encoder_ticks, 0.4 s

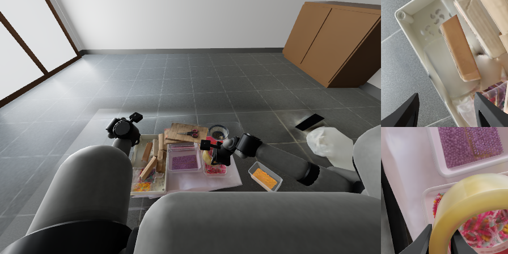R joints -10 45 -47 -131 -20 59 -55, 385 -41 323, 3 38 -93, 99 -17 -4, 17. L joints 12 30 9 -132 -64 71 -92, 469 348 383, 36 -2 -93, -42 -90 -14, 49. Torso joints 172. Base. Camera 64 59 894, 69 1 -72, 1 -100 -1
1930,2563,1513,559,1824,2719,1418,17,2188,2385,2155,544,1316,2859,1000,49,172,0,0,2048

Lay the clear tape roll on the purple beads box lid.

1927,2566,1508,554,1828,2724,1414,0,2188,2385,2155,544,1316,2859,1000,50,172,0,0,2048
